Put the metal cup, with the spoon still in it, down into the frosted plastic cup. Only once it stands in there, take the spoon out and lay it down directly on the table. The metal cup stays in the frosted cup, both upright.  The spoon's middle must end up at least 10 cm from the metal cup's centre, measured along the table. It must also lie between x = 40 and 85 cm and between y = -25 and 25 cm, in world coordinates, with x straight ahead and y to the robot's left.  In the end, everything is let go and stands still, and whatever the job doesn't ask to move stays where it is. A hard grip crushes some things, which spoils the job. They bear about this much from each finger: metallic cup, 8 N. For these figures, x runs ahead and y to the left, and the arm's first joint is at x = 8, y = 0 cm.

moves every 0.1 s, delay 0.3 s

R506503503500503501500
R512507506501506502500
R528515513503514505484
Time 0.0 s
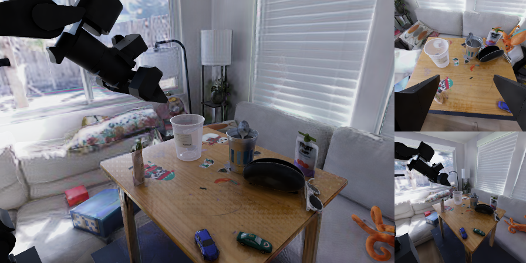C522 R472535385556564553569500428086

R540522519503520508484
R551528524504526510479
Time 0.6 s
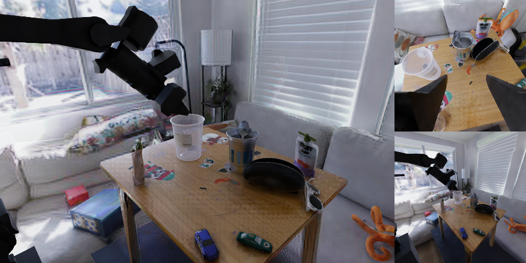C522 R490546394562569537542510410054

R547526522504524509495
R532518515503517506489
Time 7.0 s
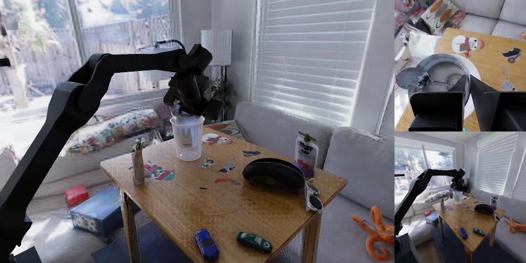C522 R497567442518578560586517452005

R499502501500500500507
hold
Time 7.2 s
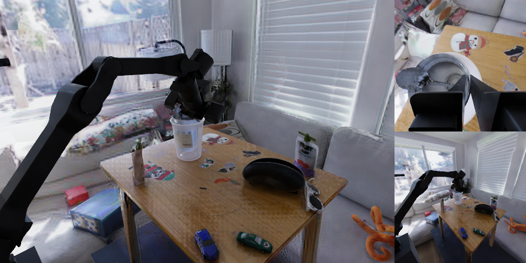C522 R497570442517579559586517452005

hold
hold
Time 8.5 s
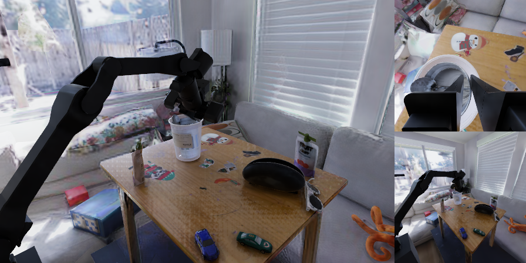C522 R497568442518579559586516452011

R461484493494520493509
R464484491496520492506
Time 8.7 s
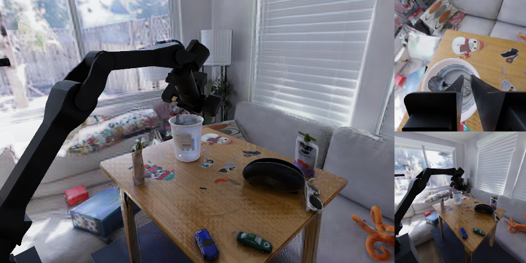C522 R495562441522578559585514449012

R474488493498514493506
R484492495498509495500
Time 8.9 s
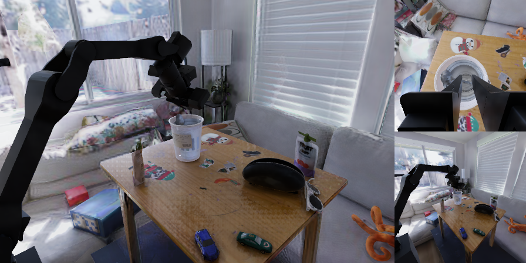C522 R487558440533579552579508439016

R493497498499504498500
R498499499
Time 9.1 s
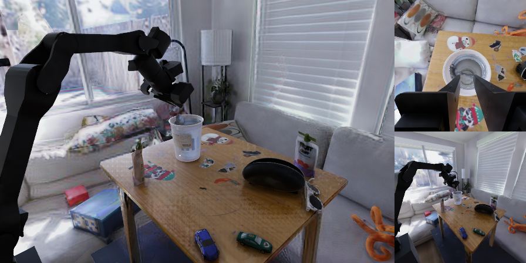C522 R480555438544578545571501429021

hold
hold
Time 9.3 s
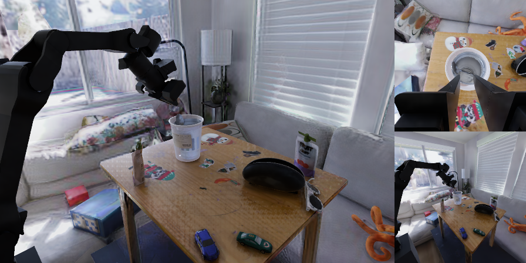C522 R478553438548577542567498426022

hold
hold
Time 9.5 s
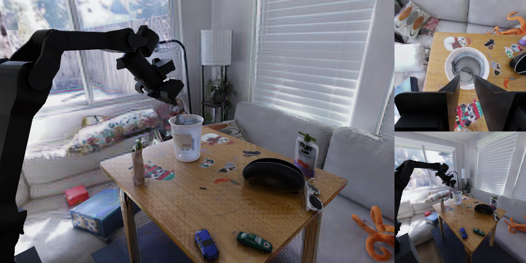C522 R478553437549577541566498425022

hold
hold
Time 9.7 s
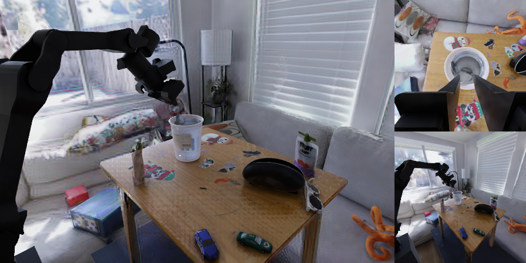C522 R478553437549577541566498425022

hold
R500503507500499500500
R501506513499498501500
R503514524498496502500
R504521532498494502500
R505524525499496501500
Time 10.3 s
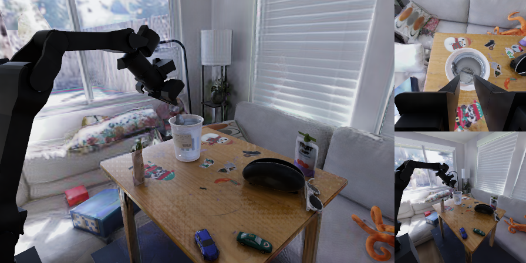C522 R478554439549577541567498426022

R505523516
R505519509
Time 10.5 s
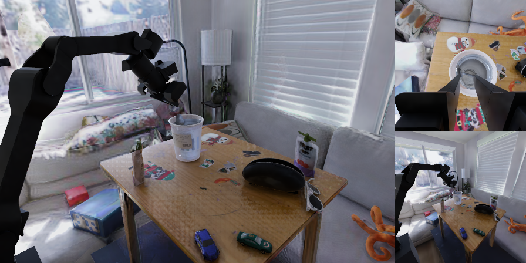C522 R479557444546578542569498428022

R505516505
R503509502499499500495
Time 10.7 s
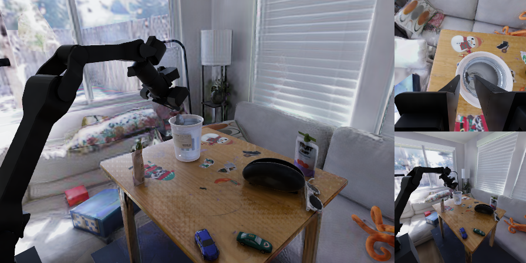C522 R479562449544579543572498430022

R501504500499499500495
R500500500500500500492
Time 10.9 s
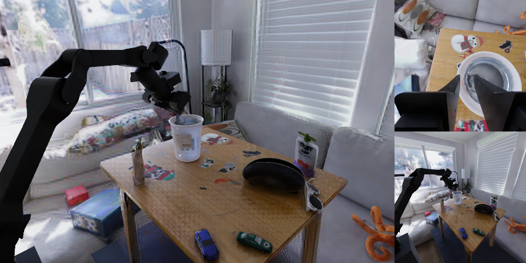C522 R480565450544579543571498430022

R500501500500500500495
R500501500500500500494
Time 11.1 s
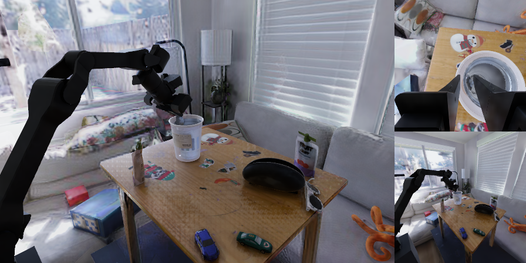C522 R481567450544579542571498430017

R500501500500500500496
R500500500500500500495
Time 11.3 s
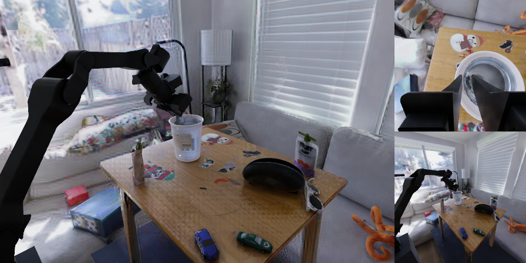C522 R481567450544579543572497430009

hold
hold
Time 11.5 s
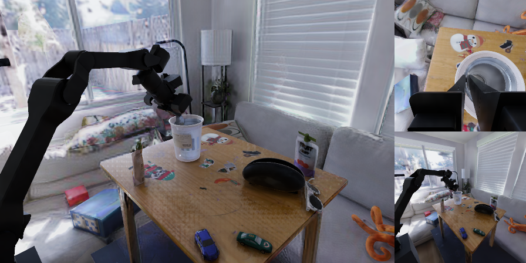C522 R481567450544579543572497430004

hold
R500500500500500500506
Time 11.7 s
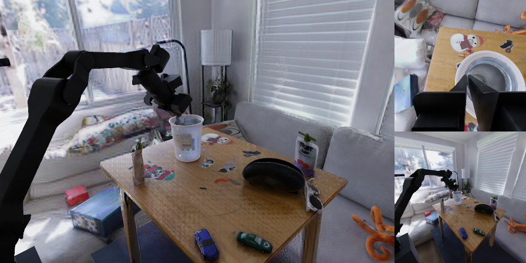C522 R481567450544579543572497430002

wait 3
R499495500
R497490500501500500500
R494479499503500498500
R491472498504500497500
R489463495506501496500
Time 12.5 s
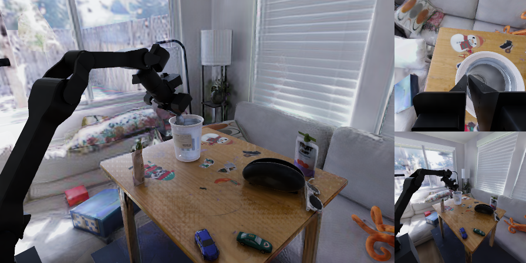C522 R481566450544579543572497430002

R489458493507501495500
R489455491508500495500
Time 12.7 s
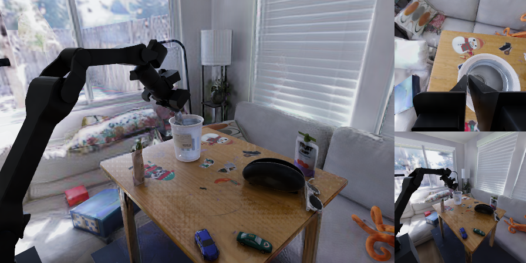C522 R479561451545577545572498431002

R490455490509500494500
R491457490509500494500
